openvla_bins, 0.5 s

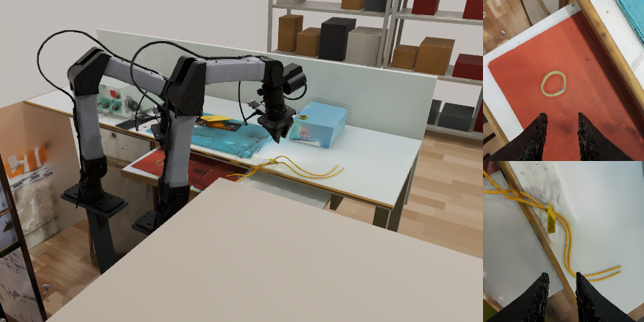R 118 -74 1253, 17 69 70, 77 -53 34, 26. L -262 -53 1408, -23 59 77, 87 -22 43, 30. Camera 724, 0 -87 -49

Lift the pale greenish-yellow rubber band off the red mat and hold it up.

133 144 141 127 127 126 71 128 130 129 128 130 128 80
